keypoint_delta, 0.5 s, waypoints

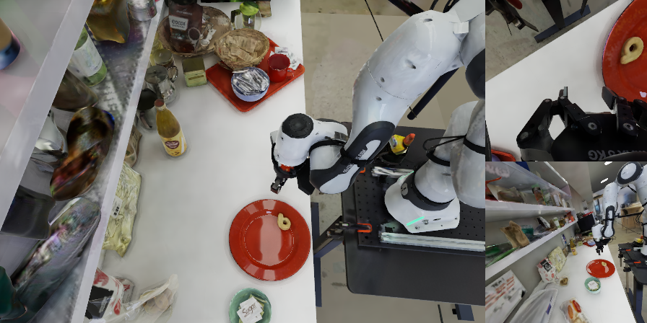R 128 938 399, 1 100 3, -52 3 -85, 62. Camera 1008, 0 89 45, 100 0 0

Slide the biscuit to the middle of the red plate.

R504513382514502485482497497
